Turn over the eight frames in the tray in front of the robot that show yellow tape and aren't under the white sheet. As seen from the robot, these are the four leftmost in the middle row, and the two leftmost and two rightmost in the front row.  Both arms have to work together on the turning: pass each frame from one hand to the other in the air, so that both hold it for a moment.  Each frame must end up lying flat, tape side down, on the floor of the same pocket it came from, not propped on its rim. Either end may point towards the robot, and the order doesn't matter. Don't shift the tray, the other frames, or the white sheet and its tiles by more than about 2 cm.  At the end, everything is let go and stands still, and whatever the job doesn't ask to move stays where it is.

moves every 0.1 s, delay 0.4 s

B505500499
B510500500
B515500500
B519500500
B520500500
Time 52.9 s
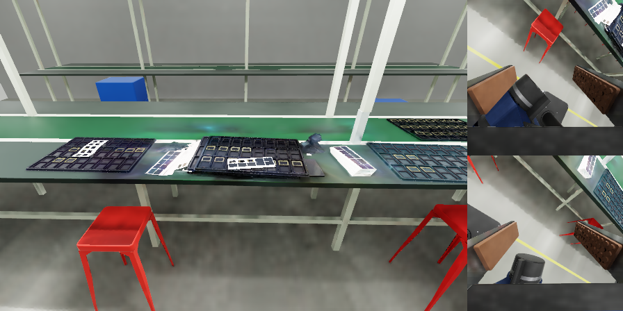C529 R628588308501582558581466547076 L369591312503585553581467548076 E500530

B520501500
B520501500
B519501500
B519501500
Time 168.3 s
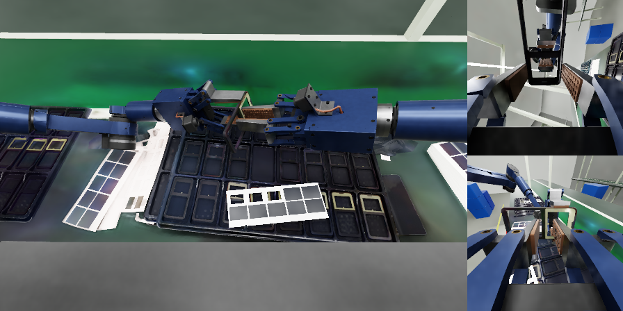C557 R503570315412534534536499593020 L505569319588466467533594490048 E500557

R509497497498499493500 L493504503504498511500
R512498499498499493500 L495507504504497512500
R513502496497499492500 L499511504503497512500
R512502497497499492500 L500511503503498511500
R511503497498498491506 L502511503504499511500
R511505496497498490506 L503511503504498512500
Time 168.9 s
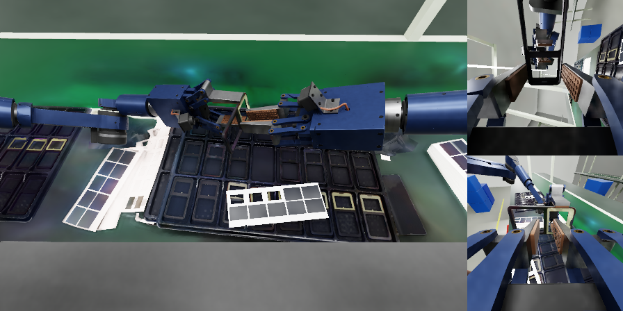C557 R505569313414541532533497594020 L504570320592477468522597493048 E500557

R510505496498498490500 L503511503503498511500
R510506496498498490500 L504510503503498511500
R510507495498497489500 L505511504504498512500
R509506495498498490500 L504510503504498511500
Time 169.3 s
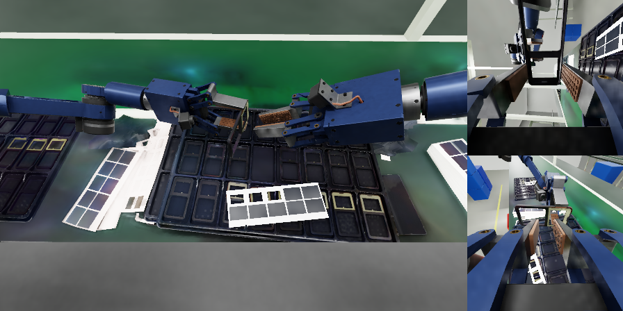C557 R511571312421554528531496595023 L505576321595496470504600499048 E500557

R509507495498498490500 L504510503504498511500
R510508495498497489500 L504510503503499512500
R510508495498497489500 L504510504503498511500
R509507495498498490500 L505510503504498511500
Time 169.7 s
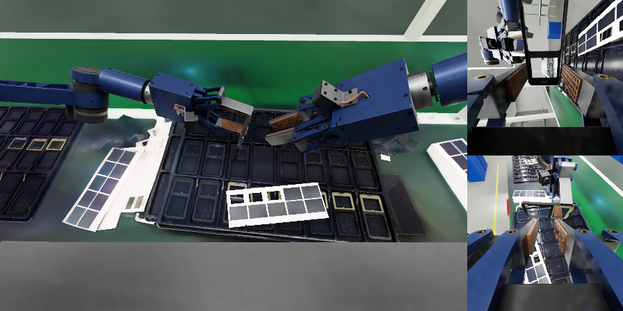C557 R516574310430567523527495596025 L507581322595514473486599504048 E500557

R509508495498498490500 L505510504504498512500
R509509495498497489500 L505510504504499511500
R509509495498497489500 L505510503504499511500
R509509495498498490500 L505511503504498512500
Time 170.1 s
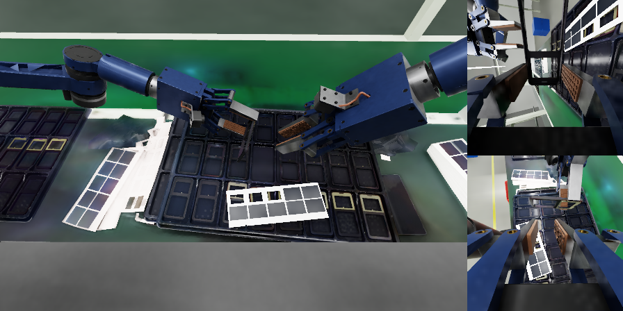C557 R520578308441579518523495597025 L508586324592533477468594507048 E500557

R509509495498498490500 L505511504504498511500
R509509495497497489500 L505511504505499511500
R509509495497497489500 L504511503504499512500
R508509495498498489500 L505510503504499512500
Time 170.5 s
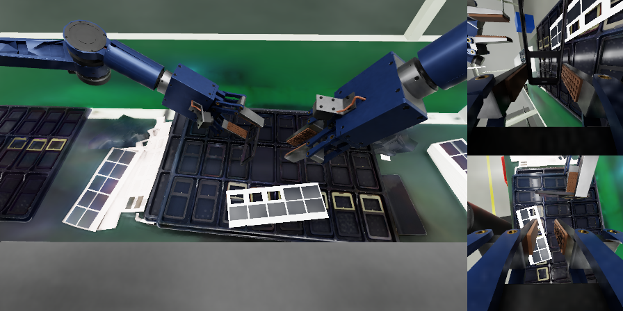C557 R525581306455588513519495598025 L510591325585550482451586510048 E500557

R508509495498498489500 L506509503504498511500
R509510494498497489500 L505511504505498511500
R509510494498497490500 L505510503504499511500
R508509495498498491500 L505510503504499512500
